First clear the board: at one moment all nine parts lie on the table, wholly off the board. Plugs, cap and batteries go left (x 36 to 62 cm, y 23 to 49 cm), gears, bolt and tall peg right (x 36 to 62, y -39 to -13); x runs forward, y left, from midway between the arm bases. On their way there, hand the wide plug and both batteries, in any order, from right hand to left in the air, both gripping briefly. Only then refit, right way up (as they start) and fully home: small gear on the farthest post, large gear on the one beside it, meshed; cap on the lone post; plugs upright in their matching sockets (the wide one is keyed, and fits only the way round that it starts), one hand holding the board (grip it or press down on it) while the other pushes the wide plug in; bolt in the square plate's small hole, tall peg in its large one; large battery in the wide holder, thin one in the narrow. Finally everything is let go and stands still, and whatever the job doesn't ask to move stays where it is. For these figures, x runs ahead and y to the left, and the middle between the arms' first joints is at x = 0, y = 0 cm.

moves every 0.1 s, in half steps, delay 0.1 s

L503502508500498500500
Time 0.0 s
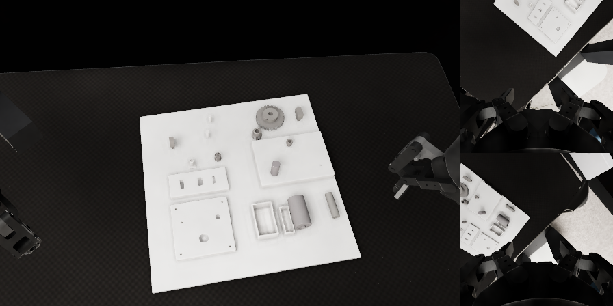C560 R559618295500600498576499434085 L434614291499600500575500433085

L514508532500490500500
L530518566500478500500
L546532600500466500500
L559550628500456500500
L567570647500450500500
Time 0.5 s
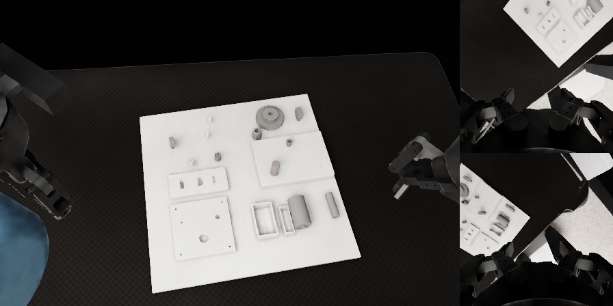C560 R559618295500600498576499434085 L441619308500600500586500449085

L572592658500444500500
L575614660500442500500
L574634656498440500500
L569646645498442500500
L559652628498446500500
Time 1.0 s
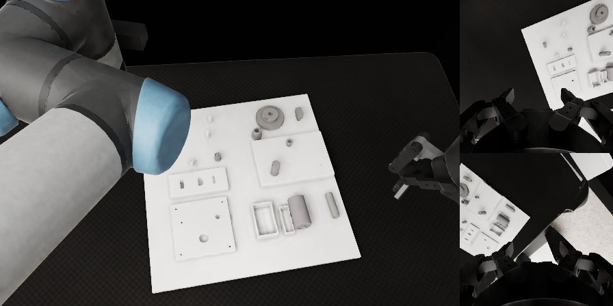C560 R559618295500600498576499434085 L456642340500600500599500487085

L550646607500452500500
L540632583500460500500
L529606560500468500500
L518570534500480500500
L507532513498492500500
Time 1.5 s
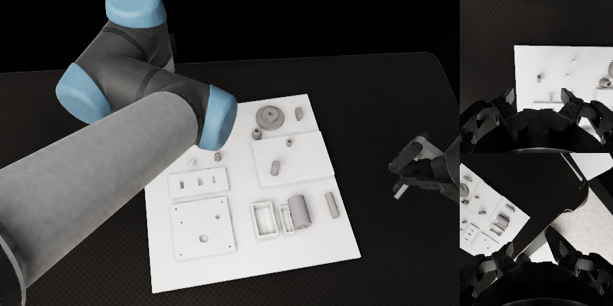C560 R559618295500600498576499434085 L466672362500600500598500522085

L502510500
hold
L500504498
L500504498
L500506498
L500504496
L500504498
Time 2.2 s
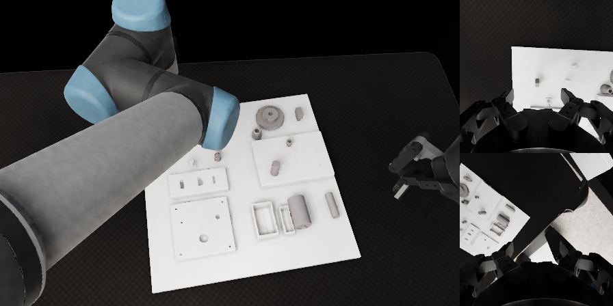C560 R559618295500600498576499434085 L467673363500600500597500523085

L500502498
hold
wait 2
L500520500
L500560502502504500500
L500578502502506500500
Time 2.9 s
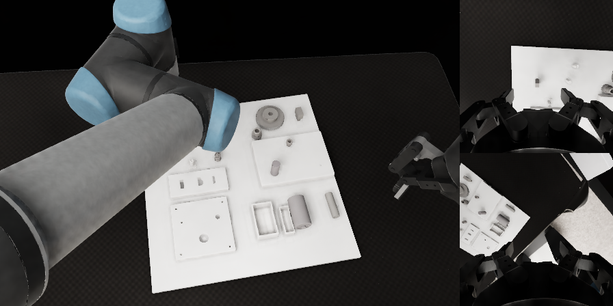C560 R559618295500600498576499434085 L467677363500600500598500522085

L500554500502506500500
L500518498
hold
hold
hold
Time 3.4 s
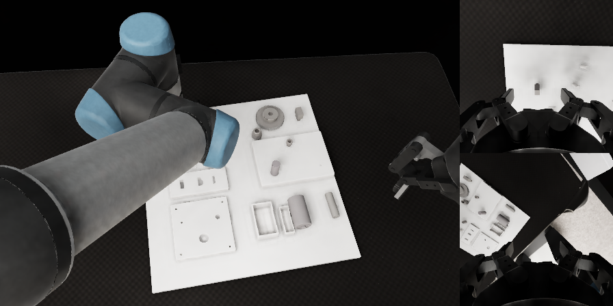C560 R559618295500600498576499434085 L467683363500600501598500520085

hold
L500500502500500500460
L500500502500500500460
L500500500500500500460
L498500500500500500460
L498500500500500500460
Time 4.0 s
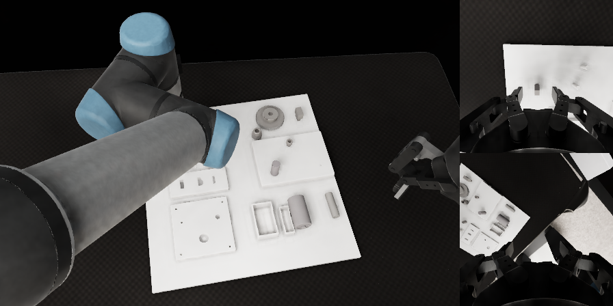C560 R559618295500600498576499434085 L467683363500600500598500520043

L500498502500500500460
L500498502500500500471
L500498500500500500485
L500500500500500500491
L500500500500500500491
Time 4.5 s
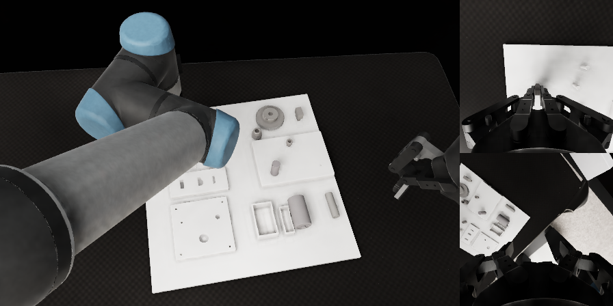C560 R559618295500600498576499434085 L467683363500600500598500519009

L500498500500500500491
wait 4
L498478498
L495458495
L482440480
L470440466500502500491
L465446458
L467458460
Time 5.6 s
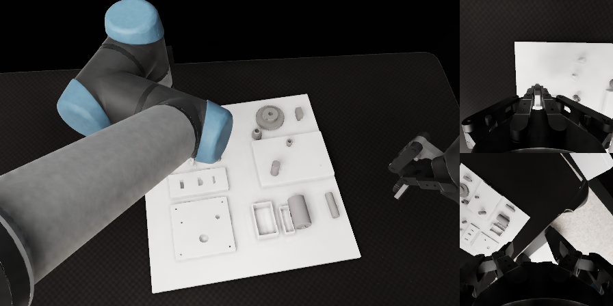C560 R559618295500600498576499434085 L463672358500600500598500519009

L479478475
L489492489
hold
hold
L485504488
L452514460
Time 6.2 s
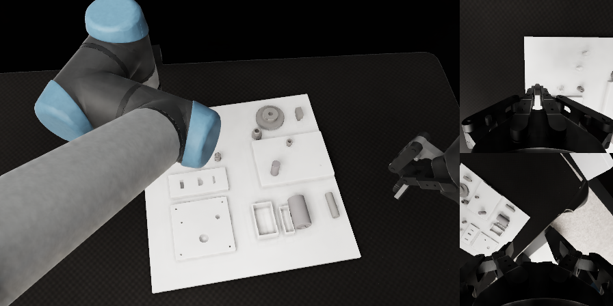C560 R559618295500600498576499434085 L460669354500600500598500519009

L411528419
L377542381
L361548350
L363550335502502500491
L381548335
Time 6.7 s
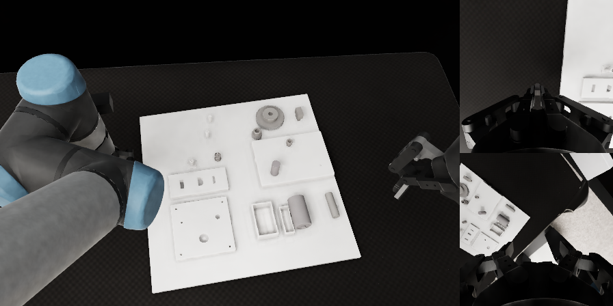C560 R559618295500600498576499434085 L433679327500600500598500518009

L408540358
L443526405
L475510459
L495502491
hold
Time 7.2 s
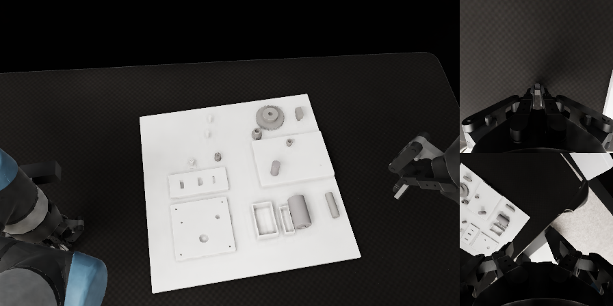C560 R559618295500600498576499434085 L421684307500600501598500518009

hold
hold
L502502502
hold
L500504500
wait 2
L500504500
